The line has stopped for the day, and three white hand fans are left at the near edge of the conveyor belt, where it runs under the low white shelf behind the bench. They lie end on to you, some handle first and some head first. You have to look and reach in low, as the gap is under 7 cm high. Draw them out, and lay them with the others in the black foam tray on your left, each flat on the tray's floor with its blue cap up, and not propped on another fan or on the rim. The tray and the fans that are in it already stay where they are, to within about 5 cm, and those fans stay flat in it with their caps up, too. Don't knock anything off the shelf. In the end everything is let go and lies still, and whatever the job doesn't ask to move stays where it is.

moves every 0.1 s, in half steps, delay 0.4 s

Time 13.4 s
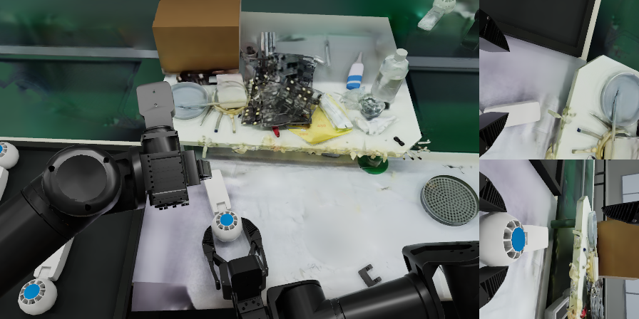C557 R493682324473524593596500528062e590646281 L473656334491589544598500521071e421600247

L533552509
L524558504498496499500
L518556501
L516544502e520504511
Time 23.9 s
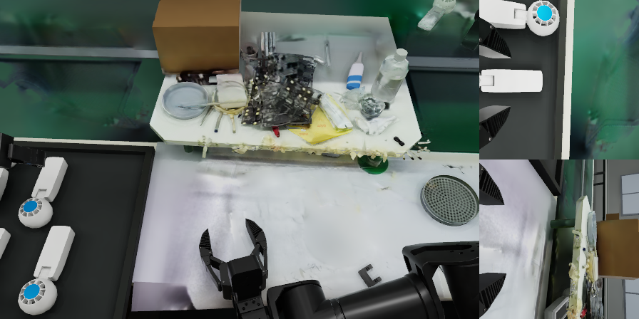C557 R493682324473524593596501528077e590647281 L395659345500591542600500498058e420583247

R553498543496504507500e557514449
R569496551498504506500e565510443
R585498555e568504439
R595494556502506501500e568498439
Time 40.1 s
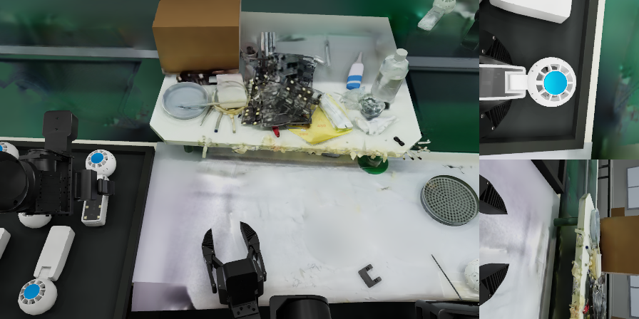C557 R493682322477527593597500524058e592657260 L424681341498591542600500505040e415597241

hold
hold
hold
L501498502500502500519
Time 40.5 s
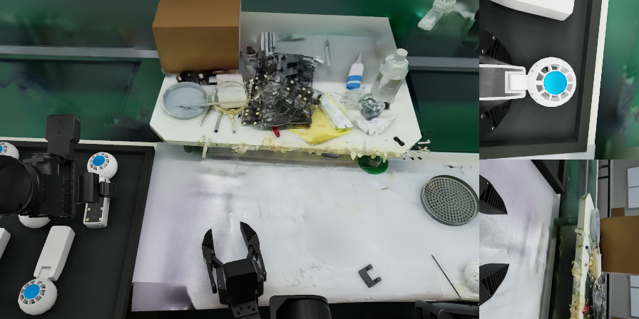C557 R493682322477527593597500524058e592657260 L424683341498591542600500505040e416598241

L501498502500502500519
L498498499500500500517
L499502498500500500508
hold
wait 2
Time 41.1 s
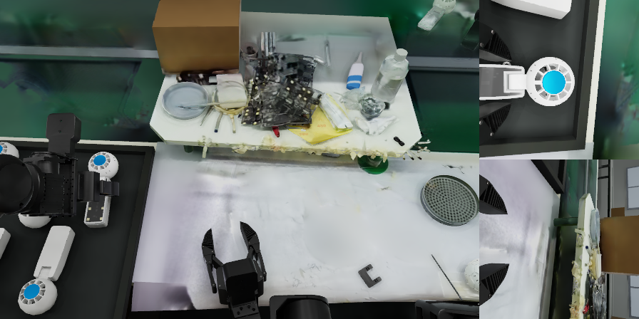C557 R493682322477527593597500524058e592657260 L425683341499591542600500504053e416598241

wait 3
L500470500
L500438500
L498414506
L498410506
L498414506
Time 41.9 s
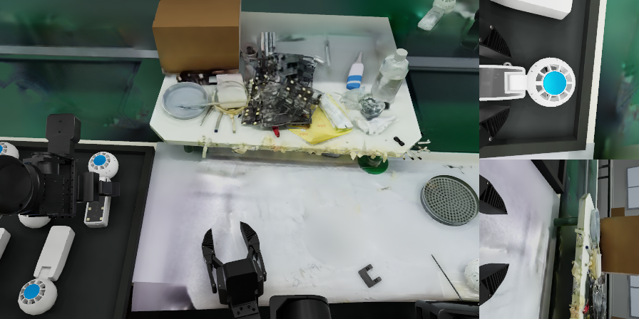C557 R493682322477527593597500524058e592657260 L425682341499591542600500504058e416597241

L498414506
L499446504
L497476505e501500502
Le503510503
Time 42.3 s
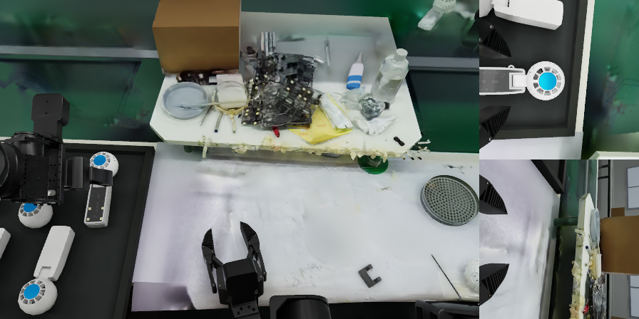C557 R493682322477527593597500524058e592657260 L425668341499591542600499504058e414591240

hold
hold
hold
hold
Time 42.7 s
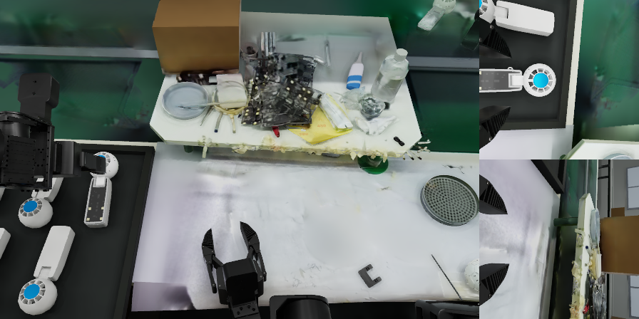C557 R493682322477527593597500524058e592657260 L425659341499591542600500504058e414588240

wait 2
R523502514499506502500e512500495
R586506552498520501500e539496485
R665510589498536501500e574490472
R720502608502546501500e592482464
R734486601507546498500e595474463
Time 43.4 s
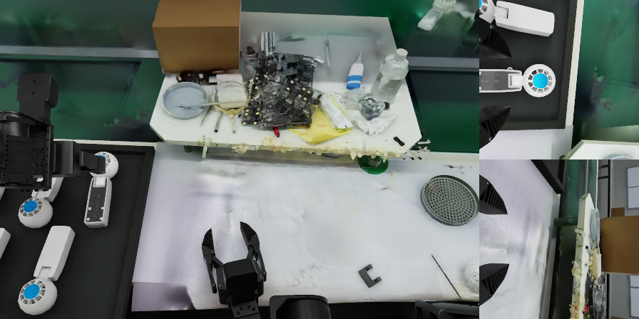C557 R493682322477527594597500524058e593657260 L424659341499591542600500504058e414589241

R705474579509538498500e580472469
R635474546507524498500e553478481
R558488517502510499500e523490492
R512498501
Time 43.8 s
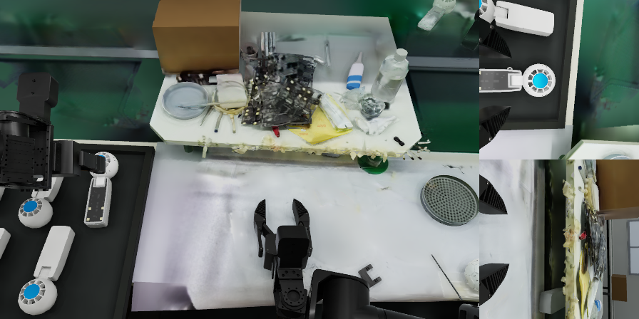C557 R527682340501526596600501499058e606654255 L424659341499591543600499504058e414588241

hold
hold
hold
R502506517e497500505
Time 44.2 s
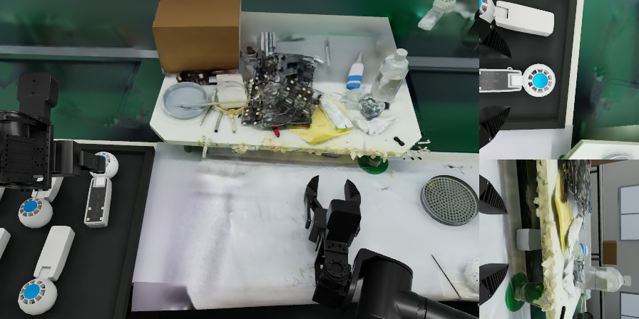C557 R549678348515523596599500484058e615651252 L424659341499591543600499504058e414588241

R506514564501500498500e484504523
R516520618e468504543
R528518644e461502554
R533514635498504501500e462500552
R527508592e474498537
R514500541e487498517
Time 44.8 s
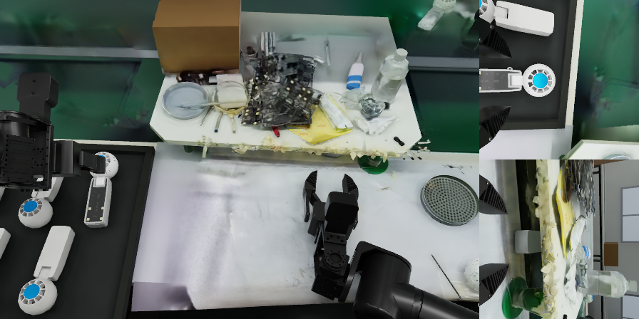C557 R550680356514523596599500486058e613651255 L424659341499591542600499504058e414589241

R504502509
hold
hold
hold
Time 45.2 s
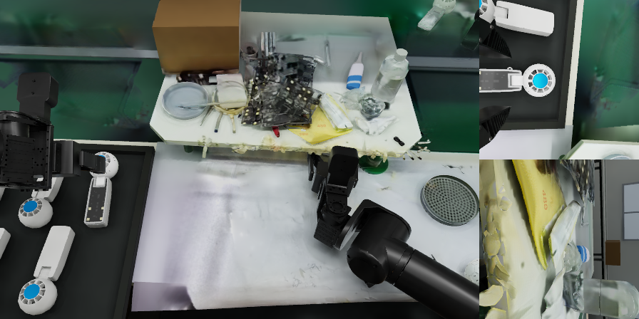C557 R554682378516524596599500484058e607651263 L424659341499591542600499504058e414589241

hold
hold
hold
R500500500500500500460
R500500500500500500460
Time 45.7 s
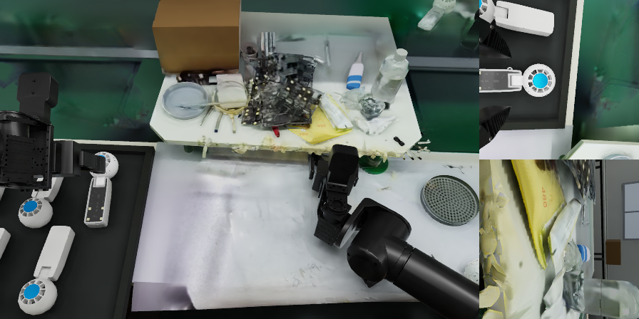C557 R555683378516524596599500484058e607651263 L424659341499591542600499504058e414589241

R500500500500500500460
R500500500500500500461
R500500500500500500461
R500500500500500500461
hold
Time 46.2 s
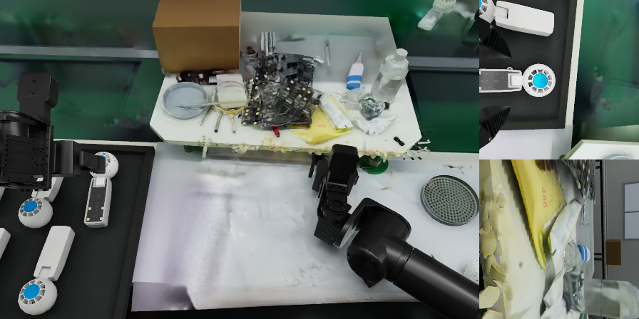C557 R555683378516524596599500484040e607651263 L424659341499591542600499504058e414589241

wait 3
R487500493e498500501
R453500475500494500490e493502502
R409500447500486500490e486504505
R369498418502480501490e480504507
R347498391502474501490e475504510
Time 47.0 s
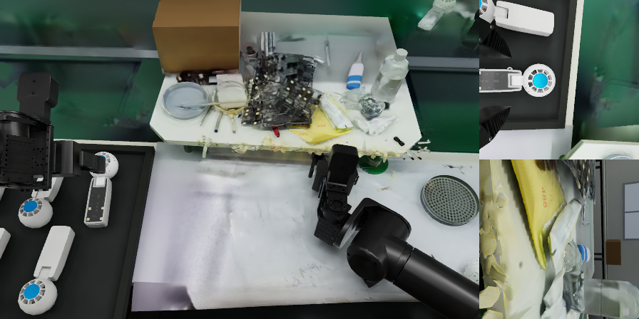C557 R555683378516524596599500484040e607651264 L424659341499591542600499504058e414589241

R342498369499472502490e475504510
R356496355499472502490e475504510
R372496348499472502490e477502510
R396498353498472501490e480502511
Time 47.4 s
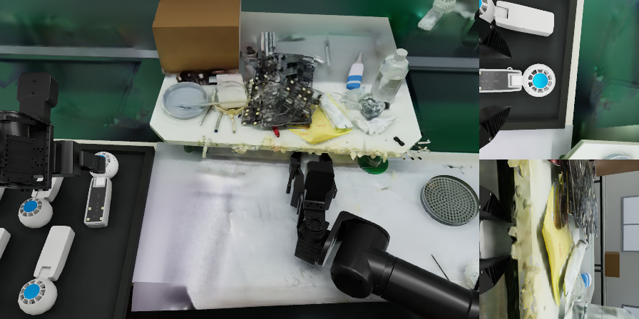C557 R536682367508523597600499492040e604652265 L424659341499591542600499504058e414589241

R422496372498476499490e483500510
R447494401500482500490e488500507
R471494439501490502490e491500504
R488494476e495500503
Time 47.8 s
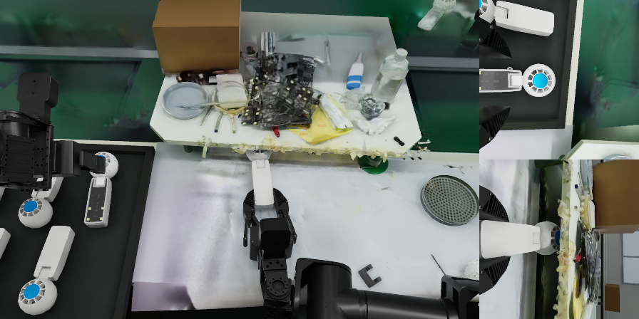C557 R510682339490524597599500510040e599653267 L424659341499591542600499504058e414589241

R497494495
R499494502
R500494500
R500494500
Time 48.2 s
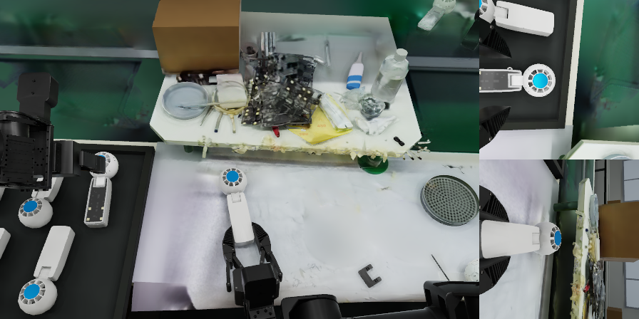C557 R501682321480525595598500521040e597653268 L424659341499591542600499504058e414589241

R500494500
R500496500
hold
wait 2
L530504496500498500512
